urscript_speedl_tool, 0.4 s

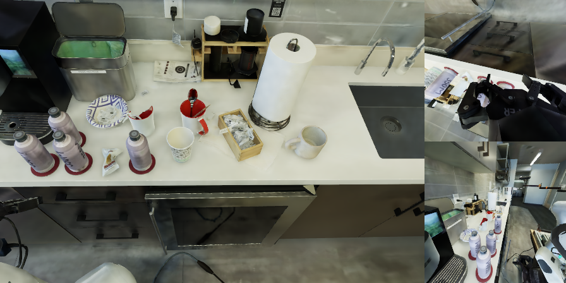R -502 812 323, 22 79 58, -96 27 -1, 88. Camera 1047, 4 82 56, 100 -5 0

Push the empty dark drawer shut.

halt
